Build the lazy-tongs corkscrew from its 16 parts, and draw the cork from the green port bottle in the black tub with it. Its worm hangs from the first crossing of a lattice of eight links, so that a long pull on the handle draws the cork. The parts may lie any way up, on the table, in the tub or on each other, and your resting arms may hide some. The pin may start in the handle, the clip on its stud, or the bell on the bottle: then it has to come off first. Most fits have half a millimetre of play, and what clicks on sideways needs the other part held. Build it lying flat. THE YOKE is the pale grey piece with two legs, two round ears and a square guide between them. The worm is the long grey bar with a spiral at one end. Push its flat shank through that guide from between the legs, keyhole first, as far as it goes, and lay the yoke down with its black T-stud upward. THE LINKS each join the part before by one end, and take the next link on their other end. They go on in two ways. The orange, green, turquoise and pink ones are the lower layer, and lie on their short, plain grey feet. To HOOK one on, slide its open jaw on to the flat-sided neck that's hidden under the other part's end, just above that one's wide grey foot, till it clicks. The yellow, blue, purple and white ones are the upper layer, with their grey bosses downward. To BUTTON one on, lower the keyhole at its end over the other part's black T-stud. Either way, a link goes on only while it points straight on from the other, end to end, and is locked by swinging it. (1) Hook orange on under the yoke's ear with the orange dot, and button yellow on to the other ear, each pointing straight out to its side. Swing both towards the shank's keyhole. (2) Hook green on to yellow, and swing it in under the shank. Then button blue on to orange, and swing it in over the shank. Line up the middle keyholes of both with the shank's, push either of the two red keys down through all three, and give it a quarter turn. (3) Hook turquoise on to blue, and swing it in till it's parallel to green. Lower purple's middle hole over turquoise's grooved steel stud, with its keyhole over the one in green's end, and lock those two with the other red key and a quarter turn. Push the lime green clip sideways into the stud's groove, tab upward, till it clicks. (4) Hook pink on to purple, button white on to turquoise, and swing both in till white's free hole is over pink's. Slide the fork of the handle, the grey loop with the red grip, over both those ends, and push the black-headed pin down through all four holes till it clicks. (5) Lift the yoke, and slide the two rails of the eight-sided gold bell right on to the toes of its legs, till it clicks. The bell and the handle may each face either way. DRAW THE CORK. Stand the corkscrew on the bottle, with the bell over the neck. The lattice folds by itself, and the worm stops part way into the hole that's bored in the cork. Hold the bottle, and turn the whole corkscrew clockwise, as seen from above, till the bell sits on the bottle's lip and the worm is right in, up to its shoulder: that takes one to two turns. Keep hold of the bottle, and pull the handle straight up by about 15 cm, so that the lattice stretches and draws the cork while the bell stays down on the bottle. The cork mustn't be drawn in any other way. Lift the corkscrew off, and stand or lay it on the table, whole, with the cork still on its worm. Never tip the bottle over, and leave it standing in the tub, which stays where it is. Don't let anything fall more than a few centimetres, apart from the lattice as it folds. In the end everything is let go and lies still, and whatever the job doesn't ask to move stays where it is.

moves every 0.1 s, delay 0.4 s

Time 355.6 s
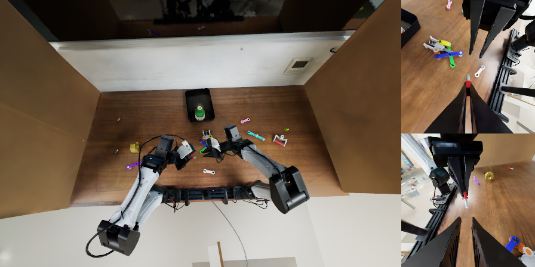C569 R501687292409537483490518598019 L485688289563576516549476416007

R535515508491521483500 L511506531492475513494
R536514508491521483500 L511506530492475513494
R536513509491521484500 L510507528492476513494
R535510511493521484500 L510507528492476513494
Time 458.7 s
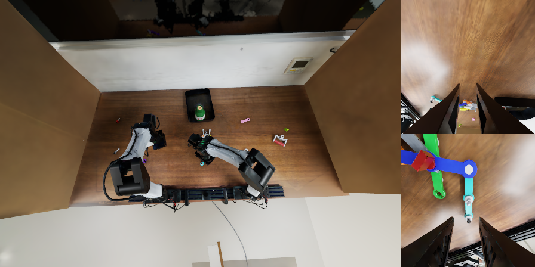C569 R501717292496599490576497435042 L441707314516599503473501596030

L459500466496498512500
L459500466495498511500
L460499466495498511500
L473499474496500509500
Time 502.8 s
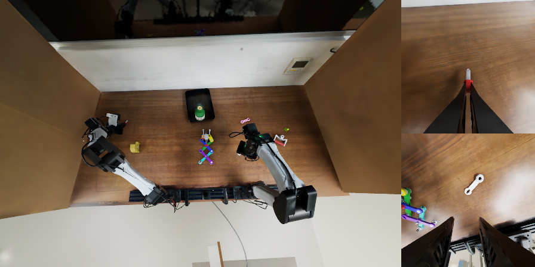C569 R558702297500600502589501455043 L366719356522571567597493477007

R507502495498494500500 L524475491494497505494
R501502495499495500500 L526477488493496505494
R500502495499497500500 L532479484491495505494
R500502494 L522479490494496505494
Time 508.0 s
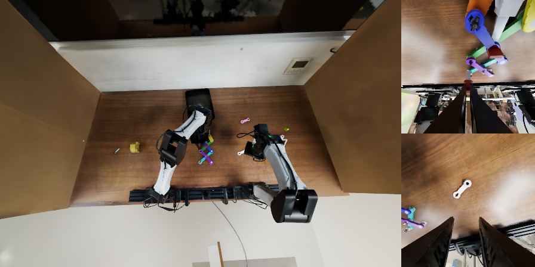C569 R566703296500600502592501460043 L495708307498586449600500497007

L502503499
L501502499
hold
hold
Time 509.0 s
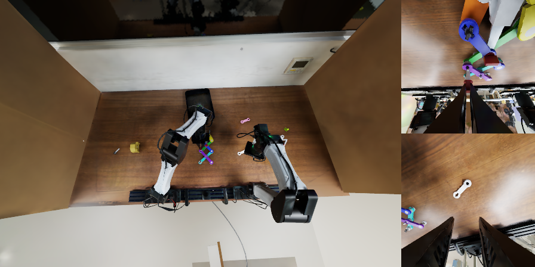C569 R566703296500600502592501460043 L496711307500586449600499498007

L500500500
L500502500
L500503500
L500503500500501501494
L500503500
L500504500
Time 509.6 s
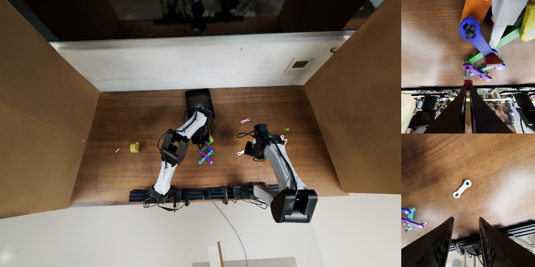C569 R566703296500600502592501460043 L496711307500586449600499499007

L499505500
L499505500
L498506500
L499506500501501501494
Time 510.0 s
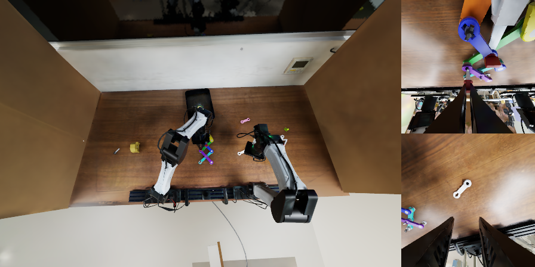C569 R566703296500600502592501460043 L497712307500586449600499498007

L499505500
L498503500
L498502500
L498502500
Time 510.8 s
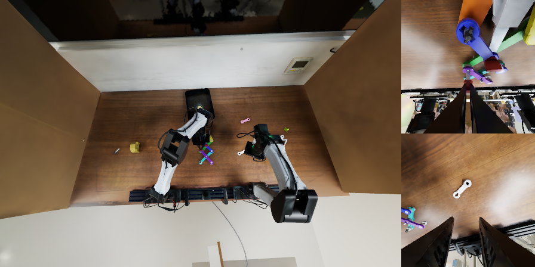C569 R566703296500600502592501460043 L497714307500586449600499498007

L499503501
L500504500
L500505500500501501494
L499506500
L499506500
L499506499499501501494
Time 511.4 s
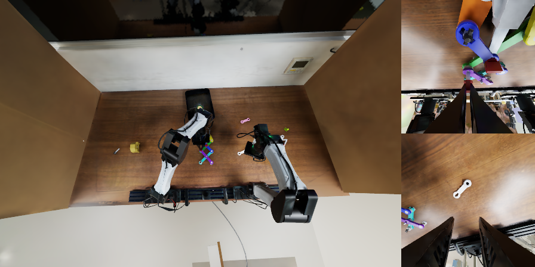C569 R566703296500600502592501460043 L497714307500587450600499498007

L499505499
L500506500
L500506500500502500494
L500506500
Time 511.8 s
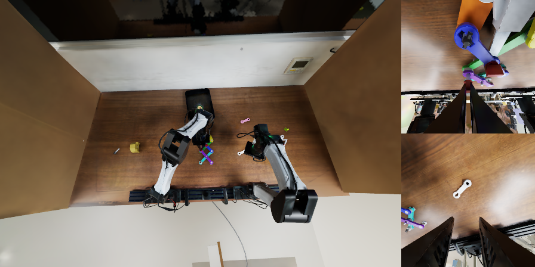C569 R566703296500600502592501460043 L497716307499587450600500497007

L500506500
L500507499
L500508499499502500494
L500506499
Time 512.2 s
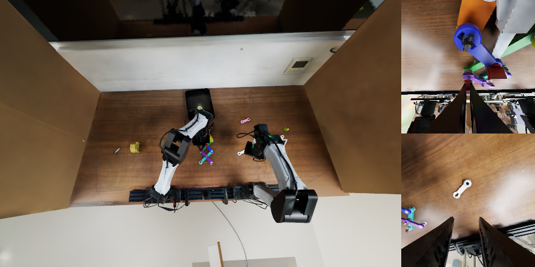C569 R566703296500600502592501460043 L497717307498586450600500497007

L499504500
L500503501
L500503501
L500502501
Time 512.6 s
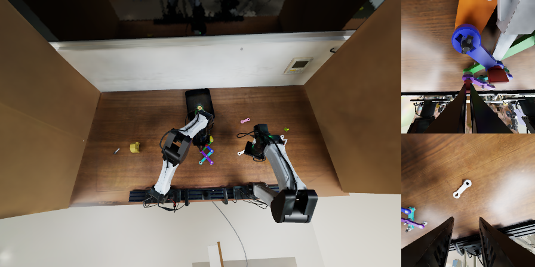C569 R566703296500600502592501460043 L497718306498587450600501496007

L500502501
L500502501
hold
hold
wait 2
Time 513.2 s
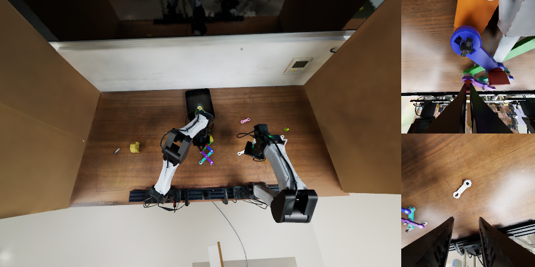C569 R566703296500600502592501460043 L497719306497586450600500496007

hold
hold
L499502501500492500494
L498502502500485500494
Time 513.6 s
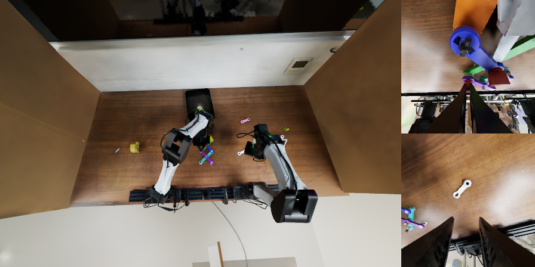C569 R566703296500600502592501460043 L497719306497586450600500495007

L498501500500478500494
L499501499500474500494
L499501498500472501494
L499501499499472501494
L499501499499471501494
L499501499499471501494
L499501498499471502494
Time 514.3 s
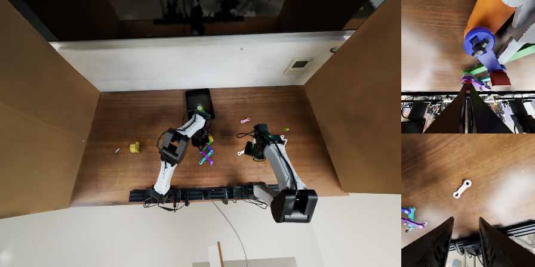C569 R566703296500600502592501460043 L497719306507586450599499512007

L499501498498471502494
L499501498498472502494
L499501498498472502494
L498501498498472502494
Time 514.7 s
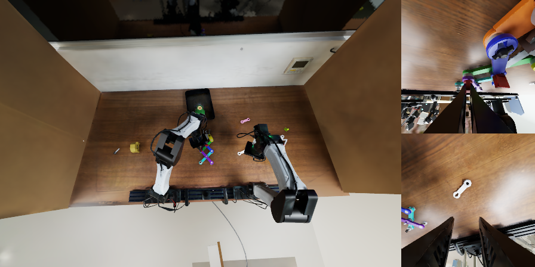C569 R566703296500600502592501460043 L497719306520586454593498537007

L498501498498471502494
L497501498497471502494
L497501498497471502494
L496501497497471503494
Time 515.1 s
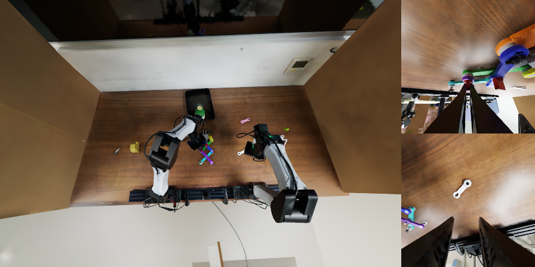C569 R566703296500600502592501460043 L497719306532586460580498560007

L495501497497471503494
L493501496496471503494
L492501496495471503494
L493501495495471504494
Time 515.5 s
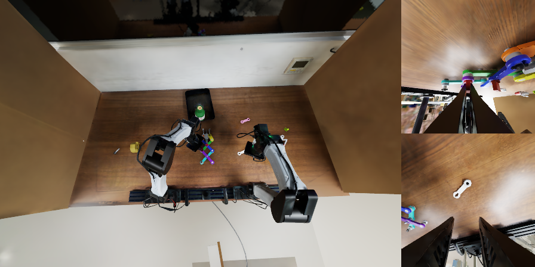C569 R566703296500600502592501460043 L498719307543586470562496578007

L493501495495471504494
L493501495495470504494
L492501496496470504494
L491501495496477505494
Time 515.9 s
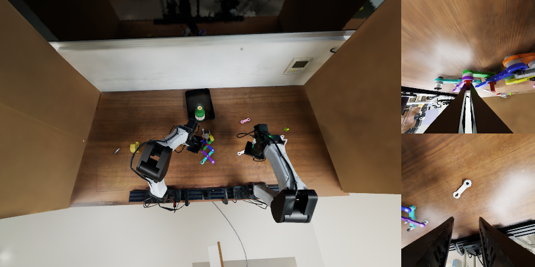C569 R566703296500600502592501460043 L499719307550585482541496591007

L491501495496485505494
L491501495497491504494
L491501495498494504494
L491501494499495504494
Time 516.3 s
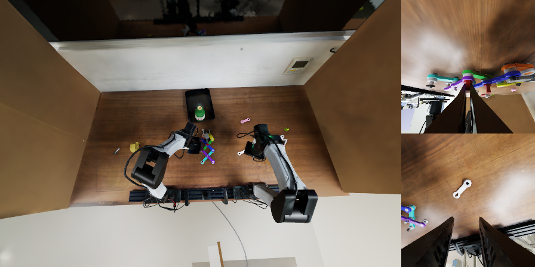C569 R566703296500600502592501460043 L499719307554584494516497599007

L491501494499496504494
L492501495499496504494
L494501497500498503494
L496501498
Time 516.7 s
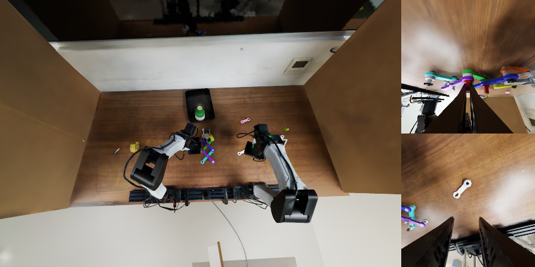C569 R566703296500600502592501460043 L499719307553584495510499600007

L498501499
hold
hold
L499501499500500500521
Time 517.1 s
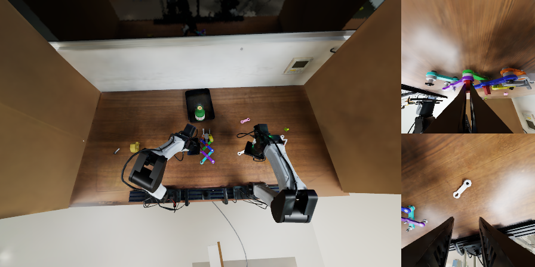C569 R566703296500600502592501460043 L498719307551586497506499600007

L499501500500500500521
L501499500500500499515
L503498502
L503497501
L503497501
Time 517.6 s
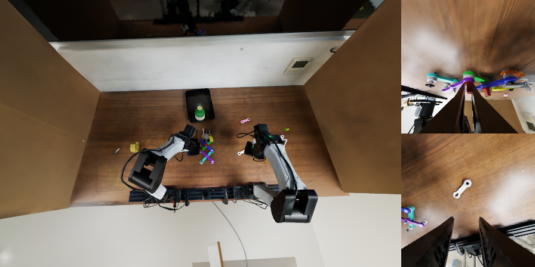C569 R566703296500600502592501460043 L497719306550587498506500600019

L503497501
L504497501
L503498501
L503498501
L503498501
L502498501
L502498501
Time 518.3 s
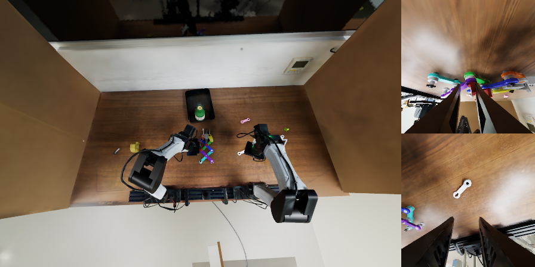C569 R566703296500600502592501460043 L496719306549587498506500600026

L502498501
L502498501
L502499501
L502498501
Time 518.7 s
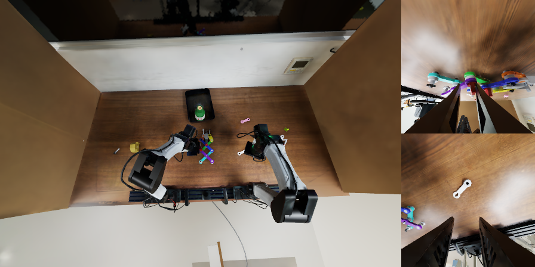C569 R566703296500600502592501460043 L497719306550587497506500600026

L501499501
L501499501
L501499501
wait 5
R511501508502502498500 L499497502
R522502515504505497500 L497494503
R532504521506507495500 L496492503
R537505525507507493500 L495490503
R539505525506507492500 L495488504
R540504525506507491500 L494486505503500499500
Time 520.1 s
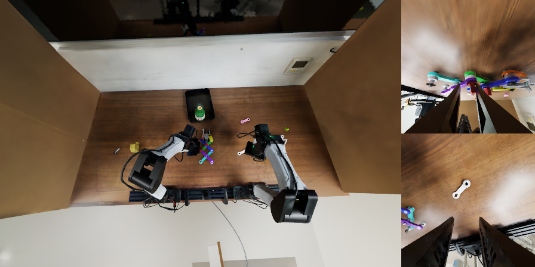C569 R568703296500600502591501458043 L497719306550586497506500600026

R541503526506507491500 L495482507504500499500
R541501527506507491500 L495480507505501498500
R542499529507507490500 L495479508506501498500
R543498531508507490500 L494479507506501498500
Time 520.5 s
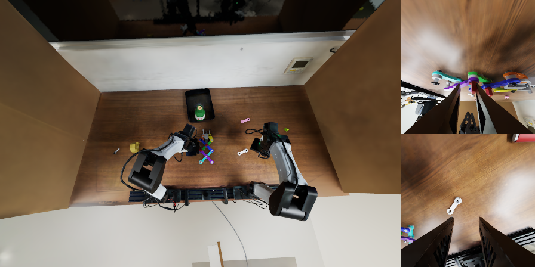C569 R579705303505599510585501448043 L496718305549587494506504600026

R542498530508508490500 L494480507506501498500
R542498529507508491500 L496483507506501498500
R543498529507509491500 L498486506505501498500
R544498529507509491500 L499489505505501499500
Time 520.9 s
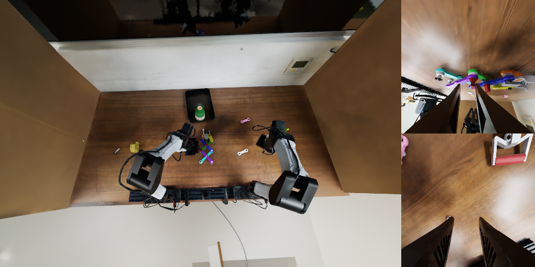C569 R591707310513598516580499440043 L494716305549587493505505600026

R544498529507509490500 L499489505505501499500
R544499529507510490500 L499490505505500499500
R543498528507510491500 L499490505505500499500
R544498528507511491500 L499492504504500499500
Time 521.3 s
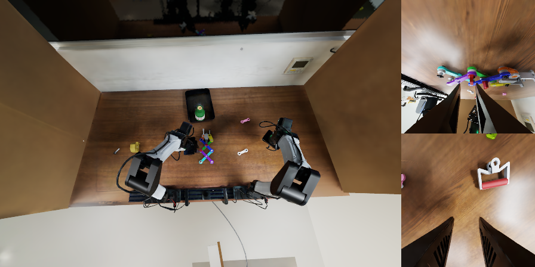C569 R603709318522595522574499432043 L493714305549587494505504600026

R545498528508512491500 L498496502
R544498528508512492500
R540501525507511493500
R536503522506510494500
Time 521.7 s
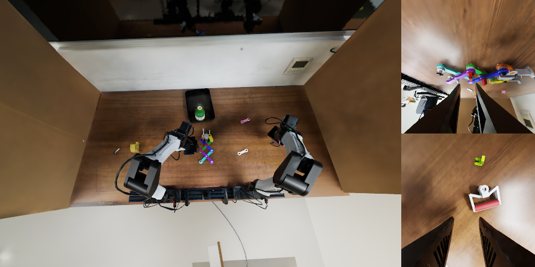C569 R615710326531591526568498426043 L493712306550586496506501600026

R530504519505508494500
R526503516504507495500
R522501514504506496500
R519501512503505496500
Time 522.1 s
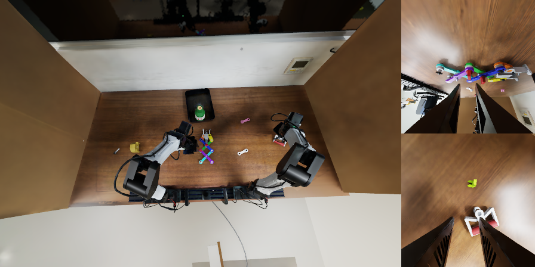C569 R626712333539587529560500420043 L493711306551586497506500600026

R517501511503504496500
R515503511502503497500
R515503510502503497500
R515503510502503497500
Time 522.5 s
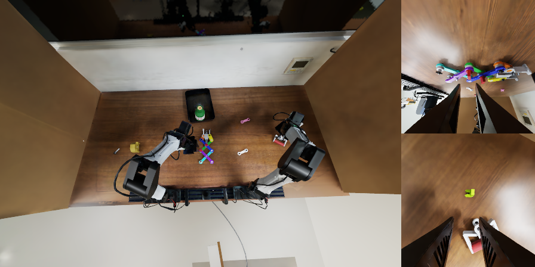C569 R632715336542586530557501418043 L493711306551586497506500600026

R514502511502503497500
R513501510502502497500
R511498509502502497500
R510497508502502497500
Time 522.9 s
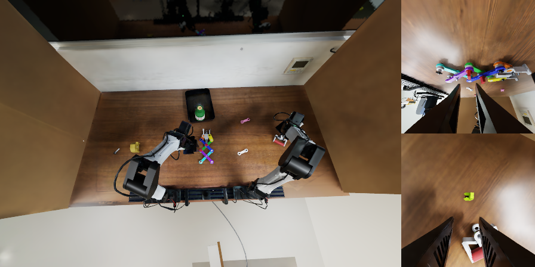C569 R634717337543585530556501417043 L493711306551586497506500600026

R510497508502502497500
R509497508501502497500
R509497507501502497500
R507497505501502498500
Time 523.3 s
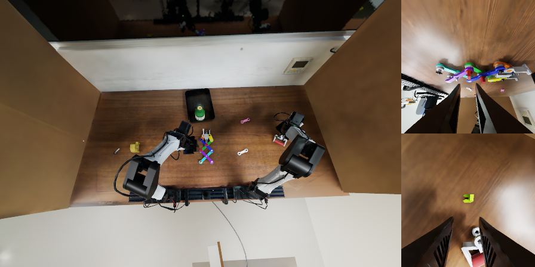C569 R635718338543585530555501417043 L493711306551586497506499600026

R505498503
R503499502
hold
hold
hold
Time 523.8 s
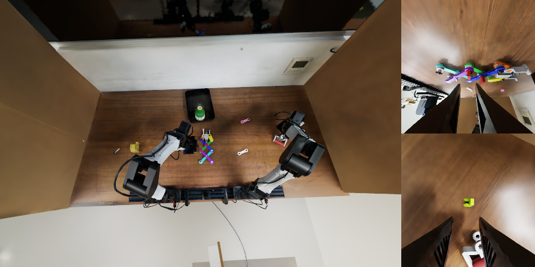C569 R637718340545584530555501416043 L493711307551586498506499600026

hold
R510501500498500503484
R518501501497500505484
R516502500497499505492
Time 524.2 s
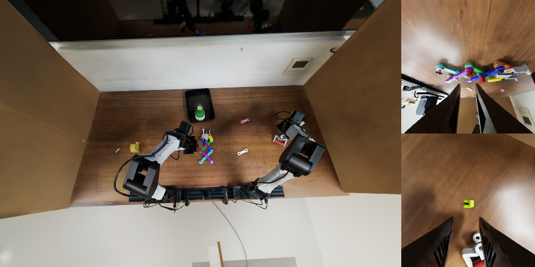C569 R637717340546584530554500416043 L493711307551586498506499600026

R507508502498497504500
R499513504498495504500
R496515505498495504500
R497513504499495503500
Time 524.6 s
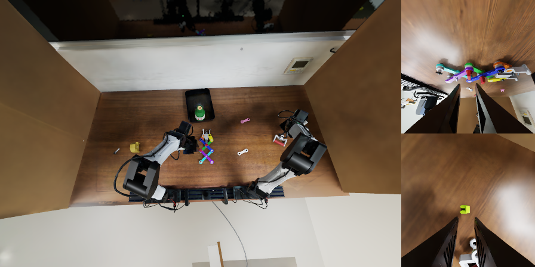C569 R643717340546585527551500414027 L493711307551586498506499600026

R499510504500496502500
R500509505500496502500
R499509505500496502500
R499508505500496501500
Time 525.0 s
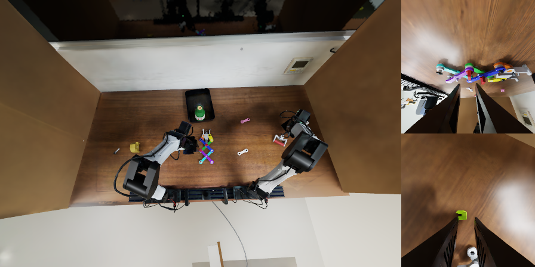C569 R645720341544586526551500414027 L492711306551586497506500600026

R498507504500496501500
R497504503500496501500
R497502503500496502500
R497501502500496502500
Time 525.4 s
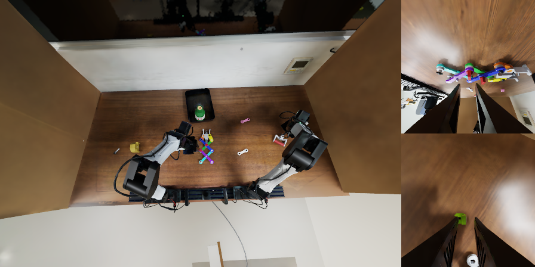C569 R646723341544586526551500414027 L492711306551586497506500600026

R497502502500496502500
R495503502499496502500
R495502501499496501500
R497502501
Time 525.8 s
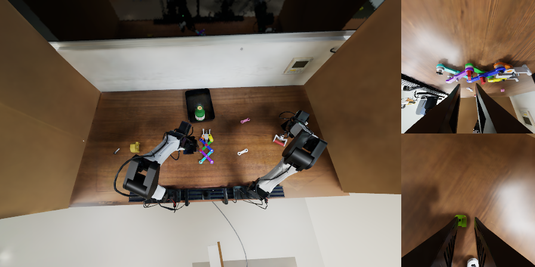C569 R646724342544586526551500414027 L492711306551586497506500600026

R497501500
R498501500
R498501500
hold
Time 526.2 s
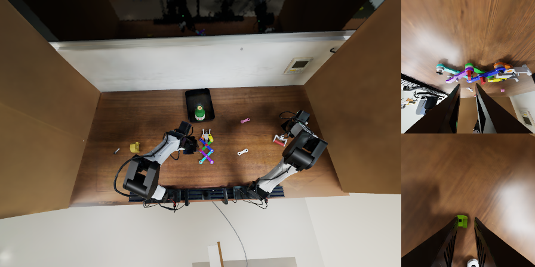C569 R646724342542586527553501415027 L492711306551586497506500600026

hold
hold
hold
hold
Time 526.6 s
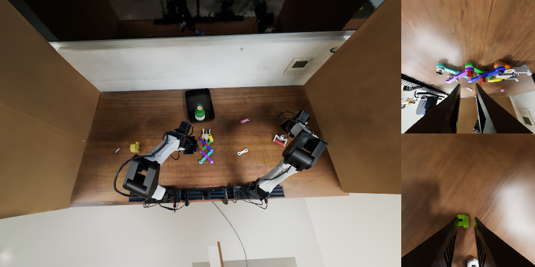C569 R646724343542586528554501416027 L492711306551586497506500600026

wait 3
R500501499500501500473
R500501499500501500473
R500501499500501500493
R500501499500501500494
R500501499500501500494
R500501499500501500494
hold
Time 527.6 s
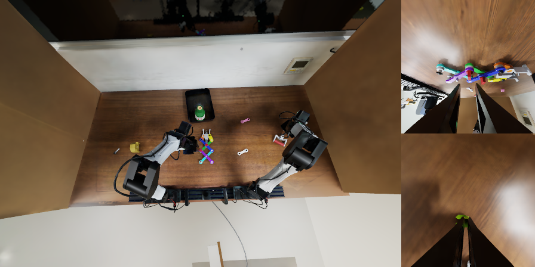C569 R646724342542586528554501416007 L492711306551586497506500600026

hold
hold
hold
hold
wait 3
